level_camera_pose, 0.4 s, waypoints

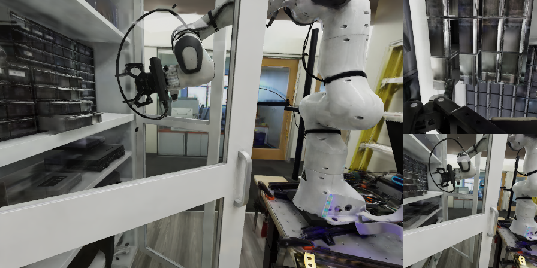R -295 -15 665, -97 25 -6, -25 -97 1, 89. Camera 126, 1 20 98, 100 -5 0
R426496416403525494475403501089

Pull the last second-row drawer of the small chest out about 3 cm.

R440490410403522492478402499089
